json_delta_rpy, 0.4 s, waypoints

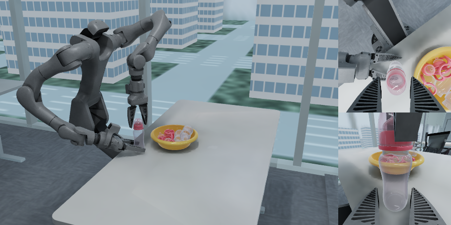R 271 -99 22, 67 65 -36, 69 -72 0, 86. L 268 -106 156, 1 0 -100, 59 80 0, 76. Camera 1001 -1674 848, -32 88 -34, 94 34 0

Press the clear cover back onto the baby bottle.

{"right": {"position": {"x": 2.3, "y": 0.3, "z": 4.4}, "rotation": {"roll": 0.7, "pitch": -0.6, "yaw": -0.2}, "grip": 0.75}, "left": {"position": {"x": 0.3, "y": 1.6, "z": -0.1}, "rotation": {"roll": 0.0, "pitch": 0.0, "yaw": 0.2}, "grip": 0.66}}
